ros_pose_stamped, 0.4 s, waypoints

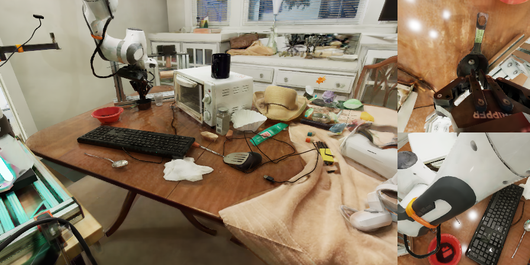R 644 324 68, 10 22 -97, -30 94 18, 15. Camera 11 -654 417, 66 60 -46, 66 -75 -3
pose: {position: {x: 0.6440, y: 0.3240, z: 0.0679}, orientation: {x: -0.146, y: 0.982, z: 0.102, w: 0.065}}
gripper: {position: 0.0155}

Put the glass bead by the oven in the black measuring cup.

pose: {position: {x: 0.6568, y: 0.3294, z: 0.0342}, orientation: {x: -0.140, y: 0.983, z: 0.100, w: 0.065}}
gripper: {position: 0.0000}
